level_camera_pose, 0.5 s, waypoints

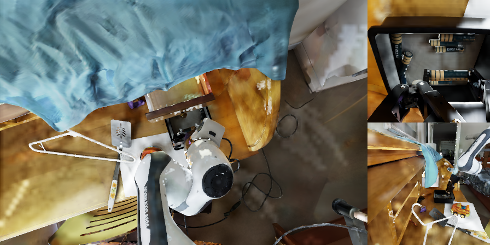R 21 705 50, -14 92 38, -95 -1 -32, 49. Camera 773, 0 99 10, 100 0 0
R505676262486592538405499468049

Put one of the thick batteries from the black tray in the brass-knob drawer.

R501631260484587547405500468009
